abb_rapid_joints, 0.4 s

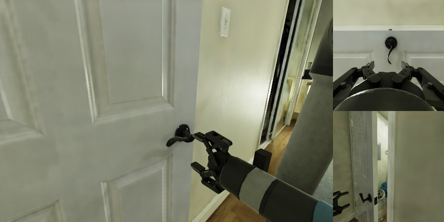R joints -167 -30 114 -264 -116 90, 609 166 103, 97 -23 0, 0 0 -100, 85. Camera 404 522 351, 62 -71 -32, -75 -66 0
MoveAbsJ [-167.0,-29.6,113.8,-264.4,-116.2,90.0], vmax, fine, tool0;
g_MoveTo 84.6;

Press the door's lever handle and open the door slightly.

MoveAbsJ [-166.8,-29.8,114.5,-264.8,-116.3,89.9], vmax, fine, tool0;
g_MoveTo 85.0;
